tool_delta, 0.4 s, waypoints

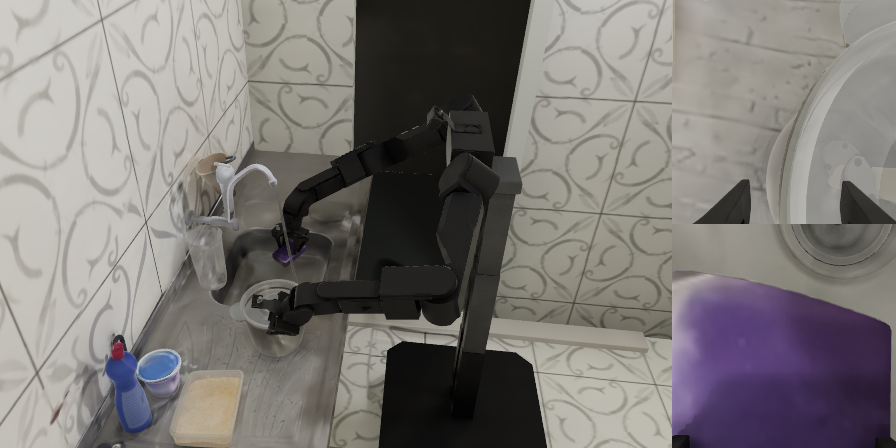R -163 1228 1627, -18 94 -28, -83 0 55, 59. L -166 1072 1106, -57 77 28, 3 -32 95, 36. Camera 1226, 0 56 83, 100 0 0

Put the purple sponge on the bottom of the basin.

R489498536497502506493 L500500500499501499502
